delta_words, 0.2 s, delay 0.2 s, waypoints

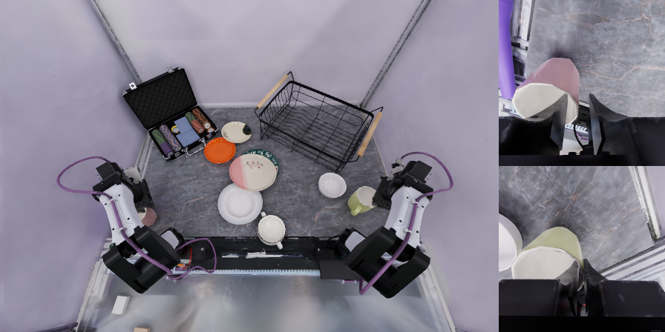R 454 756 264, 22 92 32, 85 -2 -53, 7. L -406 748 252, -13 96 23, 91 2 41, 29. Camera 851, -2 87 49, 100 3 0

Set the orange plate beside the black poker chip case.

R left 2 up 29 away 1 ccw 1 open 23 L right 9 up 45 away 4 cw 1 tipright 3 open 2
